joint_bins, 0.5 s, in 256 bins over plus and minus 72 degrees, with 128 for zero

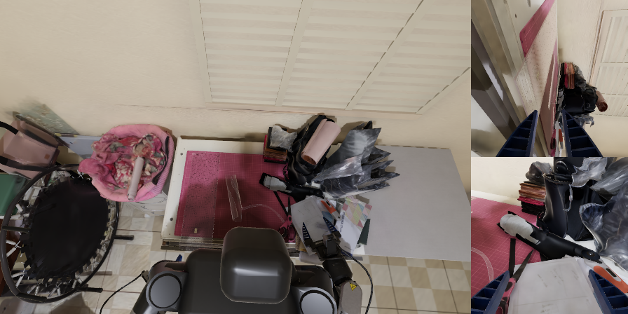R joints 58 -19 -26 -136 63 -36 1, 237 -326 118, 92 25 -31, 29 -95 9, 88. L joints 71 36 -13 -104 1 -63 -6, 66 252 49, 94 -32 -14, 13 -4 99, 27. Camera 53 21 1173, 42 1 -91, 5 -100 1

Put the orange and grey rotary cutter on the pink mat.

126 94 116 120 175 136 125 130 128 128 128 128 128 128 128 70
